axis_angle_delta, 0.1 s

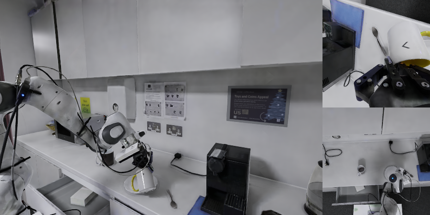R 480 -283 136, 27 -46 -84, -27 80 -53, 10. Camera -102 -773 562, 80 58 -14, 58 -81 -1

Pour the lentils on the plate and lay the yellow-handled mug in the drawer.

position: -0.3 0.8 -0.9; rotation: -0.81 0.41 -0.42 11.1; gripper: 0.0
